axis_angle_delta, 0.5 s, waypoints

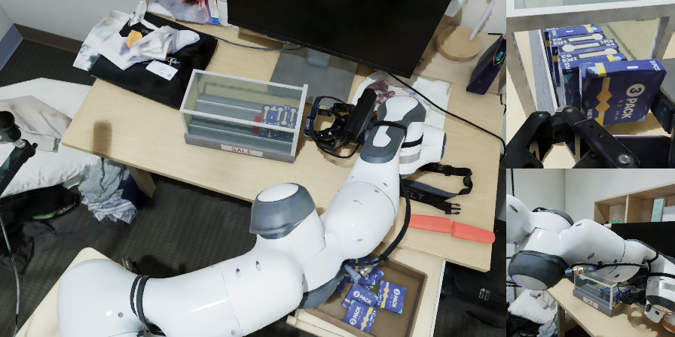R 690 -113 99, 9 91 -41, 100 -9 3, 69. Camera 49 -212 1122, 39 17 -90, 40 -92 0

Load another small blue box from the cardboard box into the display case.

position: -0.4 2.0 -0.4; rotation: -0.03 0.12 0.99 3.6; gripper: 6.8
